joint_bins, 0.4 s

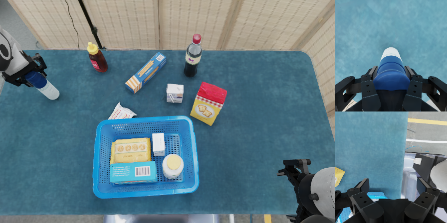R joints 1 -51 -7 -159 -5 108 33, 287 -280 321, 1 0 -100, -98 -18 -1, 85. L joints 23 27 2 -104 -2 131 112, 590 522 152, 0 -1 -100, -76 65 -1, 47. Camera 250 2 855, 36 3 -93, 12 -99 1

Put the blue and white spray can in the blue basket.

128 127 128 128 128 128 128 255 117 95 122 101 130 123 117 20
